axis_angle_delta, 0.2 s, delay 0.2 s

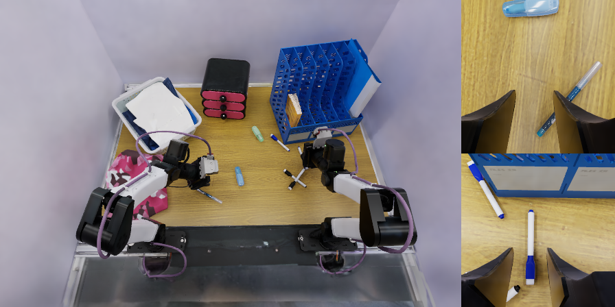R 328 -275 63, 83 16 -53, 19 -98 0, 39. L 227 128 64, 17 -74 -65, -99 -14 -10, 45. Camera -170 42 962, 49 0 -87, -1 -100 0

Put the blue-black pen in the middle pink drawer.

right gripper: 3.8
left position: -3.0 0.5 0.5; rotation: 0.07 0.11 -0.99 21.0; gripper: 4.4
